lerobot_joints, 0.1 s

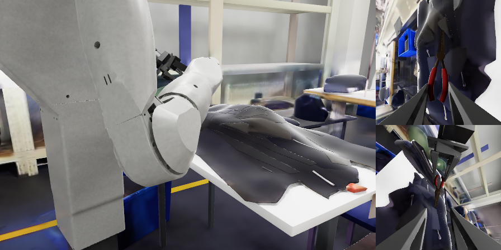R joints 12 -33 21 126 31 11 32, 411 -2 252, 46 86 -19, 54 -10 84, 39. L joints -4 43 -15 -128 -30 8 55, 459 123 241, 50 -61 -62, -70 14 -70, 33. Camera -253 -776 359, 62 74 -26, 77 -64 0
{"right_j1.pos": 11.9, "right_j2.pos": -32.9, "right_j3.pos": 21.3, "right_j4.pos": 126.4, "right_j5.pos": 30.7, "right_j6.pos": 10.6, "right_j7.pos": 31.6, "right_grip.pos": 43, "left_j1.pos": -4.3, "left_j2.pos": 42.8, "left_j3.pos": -15.0, "left_j4.pos": -128.4, "left_j5.pos": -29.9, "left_j6.pos": 7.6, "left_j7.pos": 54.7, "left_grip.pos": 37}

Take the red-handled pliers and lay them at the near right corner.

{"right_j1.pos": 8.9, "right_j2.pos": -30.3, "right_j3.pos": 24.1, "right_j4.pos": 123.5, "right_j5.pos": 32.6, "right_j6.pos": 10.1, "right_j7.pos": 31.8, "right_grip.pos": 44, "left_j1.pos": -4.3, "left_j2.pos": 42.8, "left_j3.pos": -15.0, "left_j4.pos": -128.4, "left_j5.pos": -29.9, "left_j6.pos": 7.6, "left_j7.pos": 54.7, "left_grip.pos": 0}
